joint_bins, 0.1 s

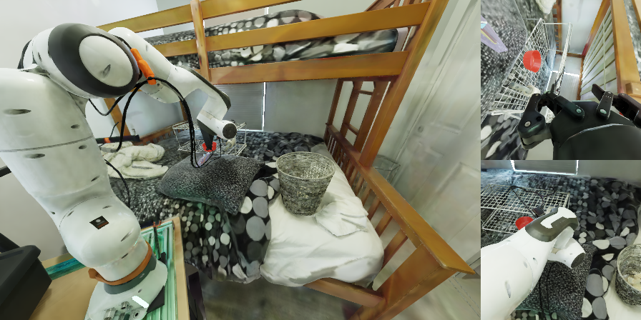R joints 34 4 6 -123 109 128 -50, 427 545 383, 0 99 -17, -12 17 98, 89. Camera 235 -351 620, 33 81 -48, 91 -40 -5

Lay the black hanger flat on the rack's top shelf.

131 121 133 130 113 145 142 255
